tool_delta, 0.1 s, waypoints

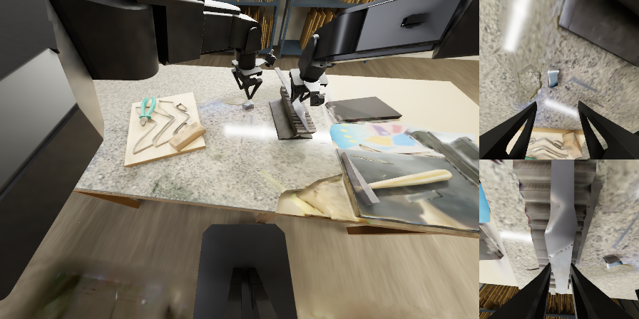R 203 309 427, -1 98 18, -100 0 -7, 29. L 23 315 482, 1 100 0, 43 0 -90, 66. Base. Camera 406, 0 87 50, 100 0 0

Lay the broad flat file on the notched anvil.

R501500501500499500471 L504498503500500500499
